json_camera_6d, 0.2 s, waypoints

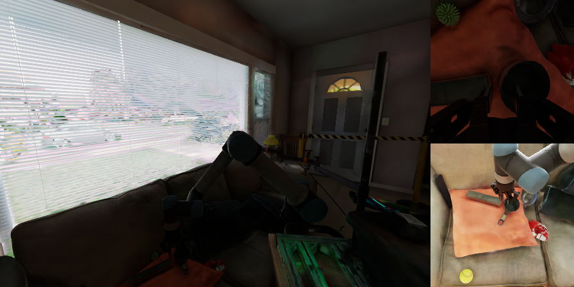R -209 562 890, 3 98 19, 94 -10 34, 30. Camera 905, -1 -99 -17
{"arm": {"position": [-0.209, 0.562, 0.890], "rotation": [-0.349, -0.162, 0.923, 0.937, -0.097, 0.337], "gripper": 0.030}}

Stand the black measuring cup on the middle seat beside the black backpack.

{"arm": {"position": [-0.211, 0.564, 0.892], "rotation": [-0.349, -0.164, 0.923, 0.937, -0.096, 0.337], "gripper": 0.030}}
